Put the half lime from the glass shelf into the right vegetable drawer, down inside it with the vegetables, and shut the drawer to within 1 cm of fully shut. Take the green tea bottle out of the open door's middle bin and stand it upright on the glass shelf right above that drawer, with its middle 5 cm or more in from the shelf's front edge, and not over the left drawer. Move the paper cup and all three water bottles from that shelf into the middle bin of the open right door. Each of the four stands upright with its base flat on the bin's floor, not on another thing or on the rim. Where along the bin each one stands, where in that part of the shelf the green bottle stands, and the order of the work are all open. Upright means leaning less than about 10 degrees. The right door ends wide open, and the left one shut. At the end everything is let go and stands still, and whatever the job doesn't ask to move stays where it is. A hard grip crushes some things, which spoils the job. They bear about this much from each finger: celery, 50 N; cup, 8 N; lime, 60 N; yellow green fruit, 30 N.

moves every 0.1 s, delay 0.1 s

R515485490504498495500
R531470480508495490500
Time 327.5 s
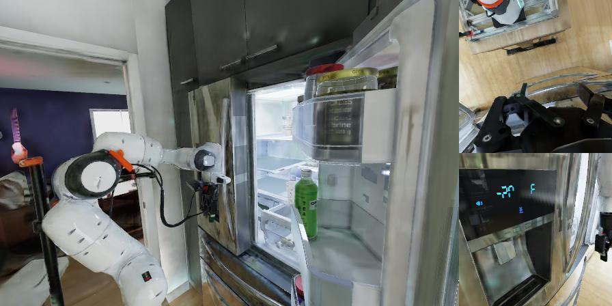C509 R469607453490598485460510591087e403528369

R545456470512492485500
R552447463515491482500
R554445461516491480500
R554447462515490479500
R556451467515490478500
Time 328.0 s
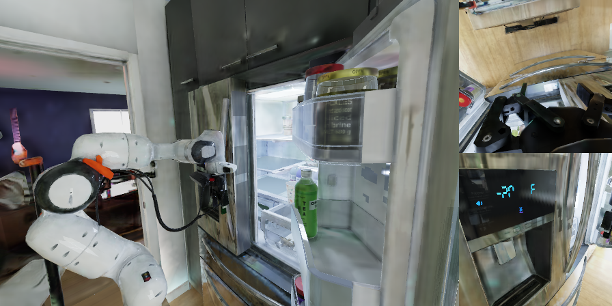C509 R488589444510600502454503588087e397532360

R558454473515490478500
R562457481515490478500
R564459488514490479500
R559466495512491481500
R554472501510493483500
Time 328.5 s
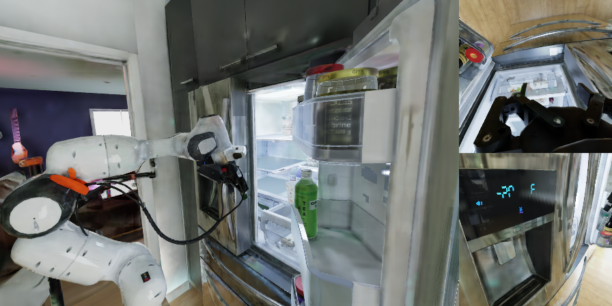C509 R510571438533591524445498583087e393536354

R549476505508493485500
R536484505505495489500
R536486510505495490500
R538484515506495489500
R541482518507494488500
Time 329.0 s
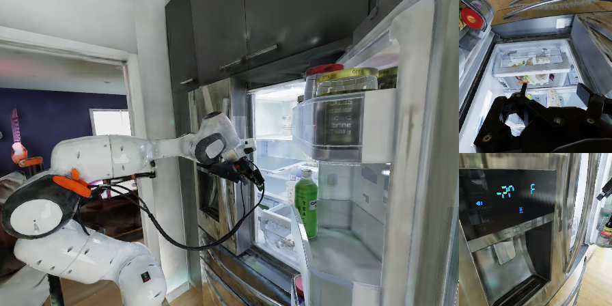C509 R524564440545582535441499581087e396534354

R535485515506495491500
R531486514505495492500
R528487514505495493500
R525487514505495494500
R522489513504496495500
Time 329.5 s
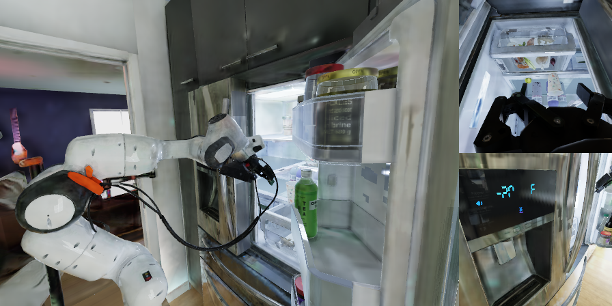C509 R535560445552574542438500578087e401532355

R519490511503496496500
R516491509503496496500
R515491508503497496500
R514492508503497496500
R513493507502497497500
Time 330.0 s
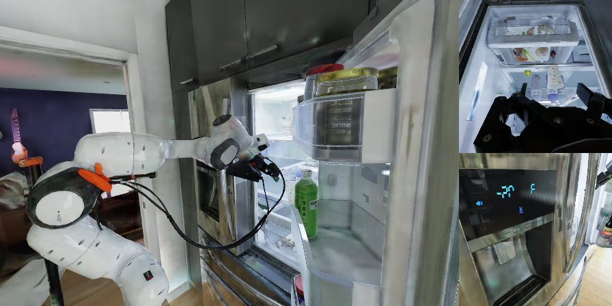C509 R540558447555571545437500577087e405531356

R512493508502497497500
R511494506502497497500
R508495505501497498500
R506496504501497498500
R505496503
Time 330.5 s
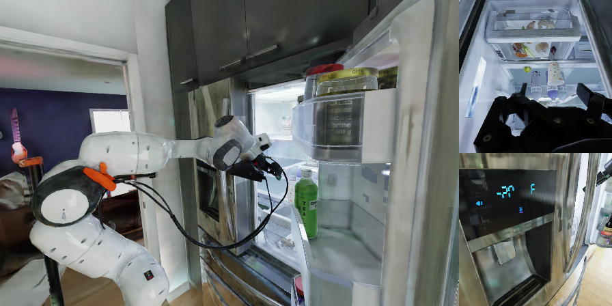C509 R542557448555569546436500577087e407530356

R504496503
R504496502
R504497502
R503498502
R502499501
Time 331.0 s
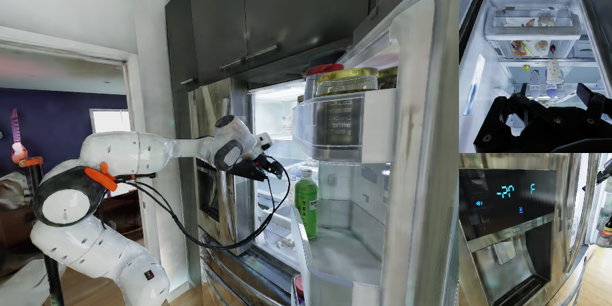C509 R543556449555568548434500575087e407530356

hold
hold
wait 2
R508506510501498500500
R517512520501496500500
R524517528501494499500
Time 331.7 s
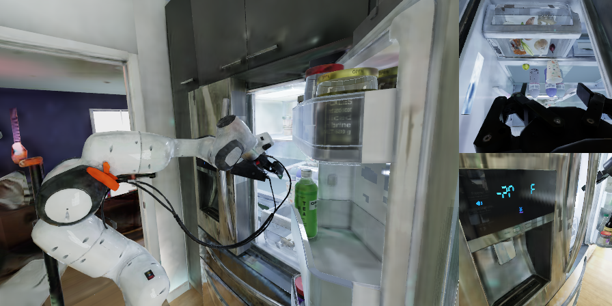C509 R543556450555568549433500575087e409529357

R530521533501494499500
R533521535501493499500
R532519534501494499500
R532519535501493498500
R532518535501493498500
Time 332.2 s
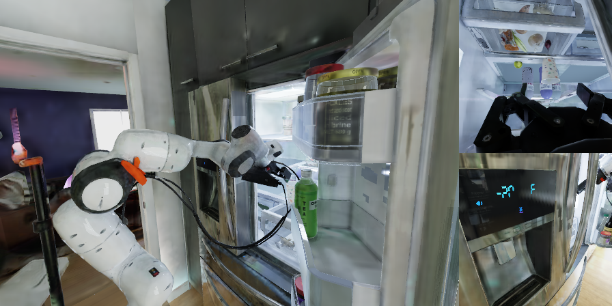C509 R553564461551566555427499569087e421526363

R530518534501494498500
R530519534502494498500
R529521535502495497500
R528521534502495497500
R527523534502495496500
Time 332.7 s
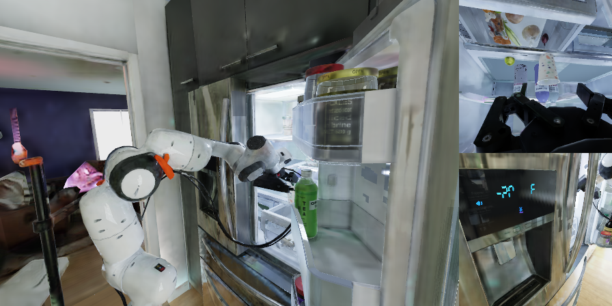C509 R564573474547562562421498562087e434525375

R526524535503496496500
R525524534503496495500
R523527534503497495500
R522528533504498494500
R520527531504499495500
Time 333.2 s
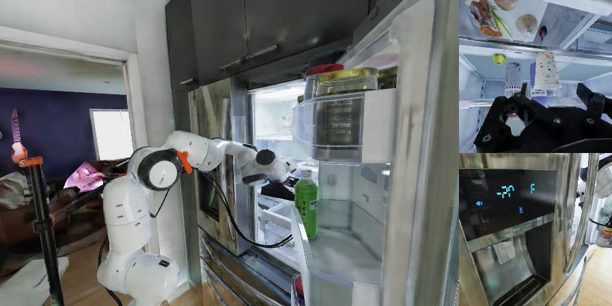C509 R571583487546556568418498557087e442527390

R516520523502500496500
R513517519502500496500
R510513516503500496500
R507512514503500497500
R505511513503501497500
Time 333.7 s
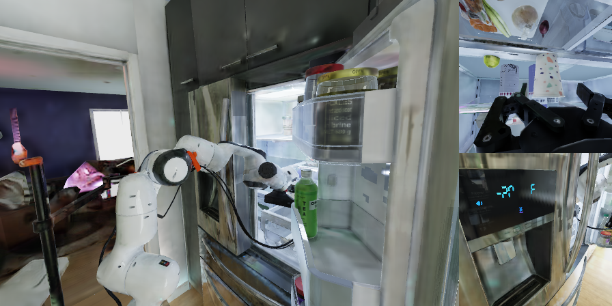C509 R575592494548552571418499557087e445530401

R504509511502501498500
R503508510
R504507508502500499500
R504506507
R504506506502500498500
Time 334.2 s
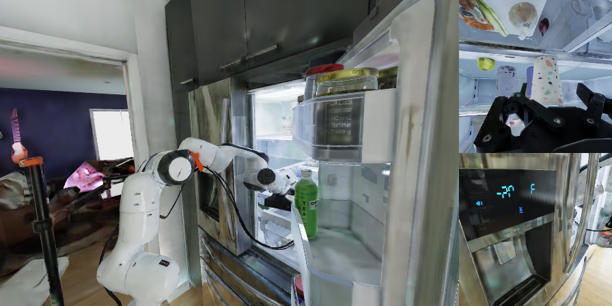C509 R576596497550549571418500557087e446532406

R504505505
R503503504
R502500502
R501499501
R501498501
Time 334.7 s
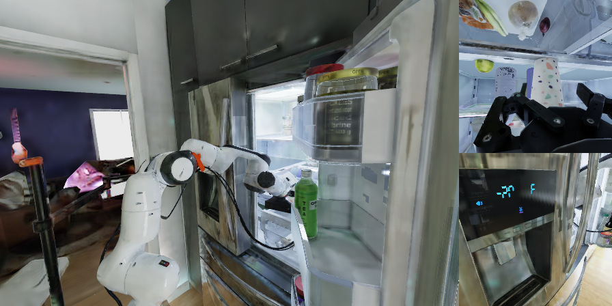C509 R577597499551548572418501557087e447533408

R501498500
hold
hold
hold
hold
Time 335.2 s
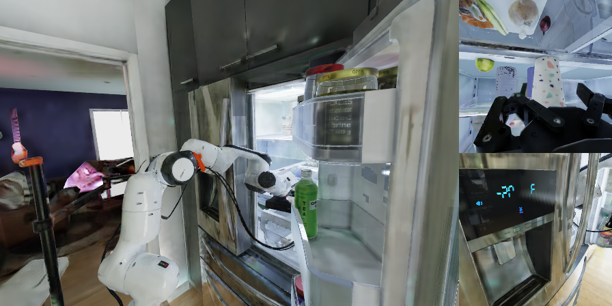C509 R577597499551548572418501557087e448533408

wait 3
R505499509501496500500
R512499518501493500500
R518499525501490500500
R523502528499490500500
R520505522498492500500
